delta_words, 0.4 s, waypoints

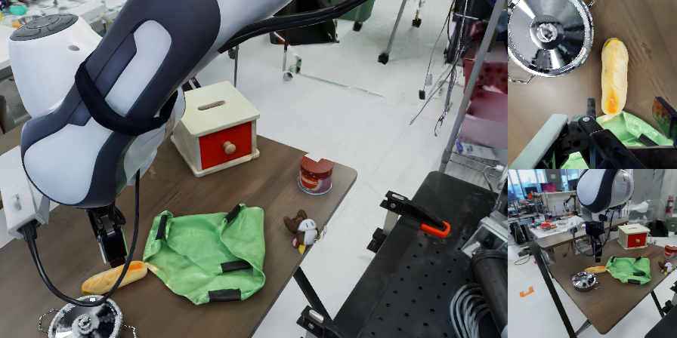R -212 528 448, -1 100 0, -48 -1 88, 58. Camera 610, 0 64 77, 100 0 0

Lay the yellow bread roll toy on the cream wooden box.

R down 68 near 1 cw 1 close 5
